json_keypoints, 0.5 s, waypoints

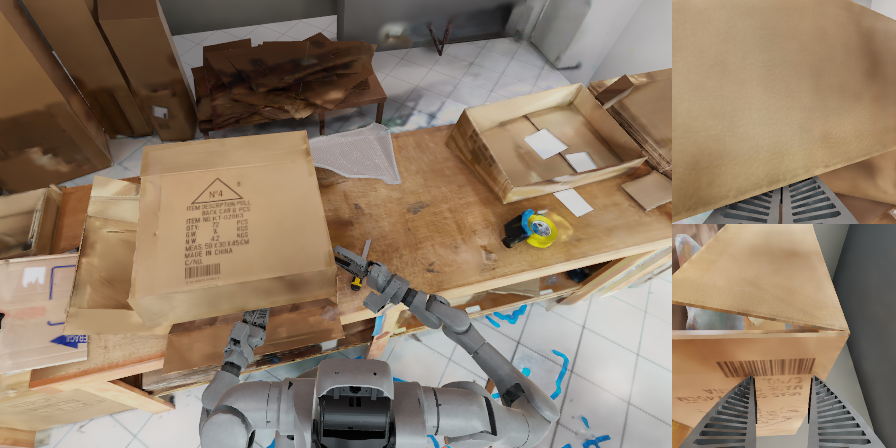R 471 34 244, 52 85 1, -1 -1 100, 61. L 370 263 142, 96 -26 -12, -26 -97 1, 0. Camera -106 42 1309, 55 0 -84, 3 -100 2
{"right": {"points": [408.1, -68.4, 242.7, 471.4, 34.1, 203.4, 470.8, 33.4, 284.7]}, "left": {"points": [255.1, 293.5, 156.2, 367.6, 253.1, 141.6, 372.7, 272.5, 141.5]}}

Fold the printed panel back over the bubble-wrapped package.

{"right": {"points": [408.3, -68.5, 242.8, 471.3, 34.1, 203.6, 470.8, 33.4, 284.4]}, "left": {"points": [259.8, 276.7, 134.2, 372.7, 237.7, 118.9, 377.7, 257.0, 118.9]}}
